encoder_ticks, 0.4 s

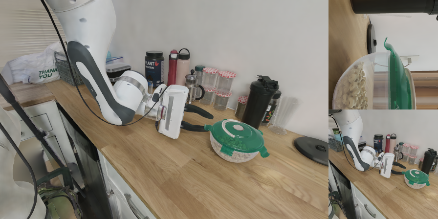R joints -19 4 28 -146 -102 99 107, 503 -165 109, 38 -92 -9, 3 -8 100, 43. Camera 83 -343 394, 65 58 -49, 68 -74 3
1827,2088,2369,385,890,3179,3262,43

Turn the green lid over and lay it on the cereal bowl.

1848,2047,2401,372,972,3191,3232,44
